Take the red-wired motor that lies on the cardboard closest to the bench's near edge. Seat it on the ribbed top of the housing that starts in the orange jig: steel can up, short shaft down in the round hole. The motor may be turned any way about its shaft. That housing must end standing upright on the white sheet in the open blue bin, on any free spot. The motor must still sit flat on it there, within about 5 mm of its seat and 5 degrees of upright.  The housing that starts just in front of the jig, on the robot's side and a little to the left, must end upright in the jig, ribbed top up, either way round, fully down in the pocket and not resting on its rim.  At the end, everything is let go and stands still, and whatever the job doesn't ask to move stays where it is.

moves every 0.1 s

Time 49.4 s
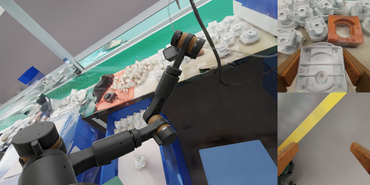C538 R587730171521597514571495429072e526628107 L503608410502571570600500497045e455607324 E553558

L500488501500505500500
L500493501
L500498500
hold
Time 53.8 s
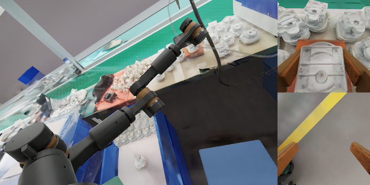C538 R587730171521597514571495429072e526628107 L521615436508571570600497492045e453585345 E553559

L498500500500499501500e499499501
L498500500e499499501
Le498501501
hold
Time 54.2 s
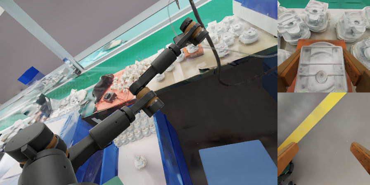C538 R587730171521597514571495429072e526628107 L521615436507571570600497493045e453584345 E553559

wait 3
L499500500e497502501
L498501499501501499500e494505502
L497501498e493506502
Le497501501
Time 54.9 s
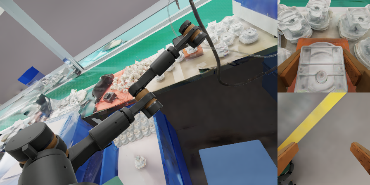C538 R587730171521597514571495429072e526628107 L519616436507571570600497493045e451586346 E553559

hold
hold
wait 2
L501502501e501498500
L501508502e501497500
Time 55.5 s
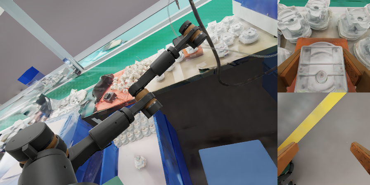C538 R587730171521597514571495429072e526628107 L519617436507571570600497492045e450586346 E553559

L500508501499499500500e501497501
L500504501e502497500
hold
hold
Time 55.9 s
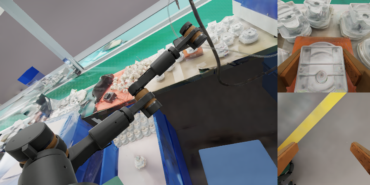C538 R587730171521597514571495429072e526628107 L519618436507572569600497493045e450585346 E553559

hold
hold
L500499500500500500518
L500499500500500500518
L500499500500500500510
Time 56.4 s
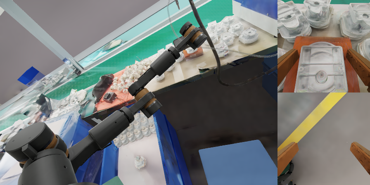C538 R587730171521597514571495429072e526628107 L519619436507572569600497493062e451585346 E553559

hold
L500498500
L500497500
L500493500
L500489500
L500488498
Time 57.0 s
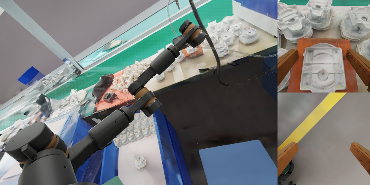C538 R587730171521597514571495429072e526628107 L519616436506572569600498494062e451584347 E553559

L500489496
L501491495
L500491496
L500490496
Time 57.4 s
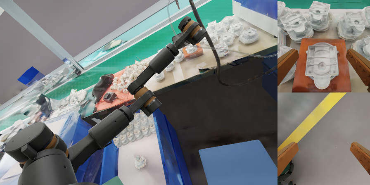C538 R587730171521597514571495429072e526628107 L519613434506572569600498494062e451584347 E553559

L500490495
L500492498
L500495500
L500497500
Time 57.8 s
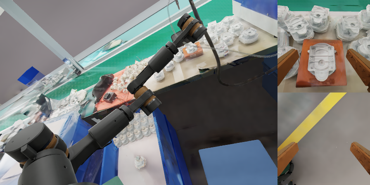C538 R587730171521597514571495429072e526628107 L519610433506572569600498494062e451583347 E553559

hold
hold
hold
hold
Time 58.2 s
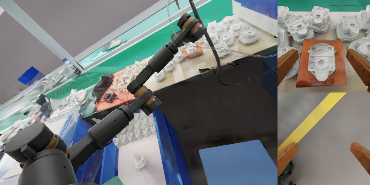C538 R587730171521597514571495429072e526628107 L519610433506572569600498494062e451583347 E553559

hold
hold
hold
hold
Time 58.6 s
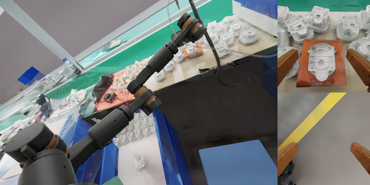C538 R587730171521597514571495429072e526628107 L519609433506572569600498494062e451583347 E553559

hold
hold
hold
hold
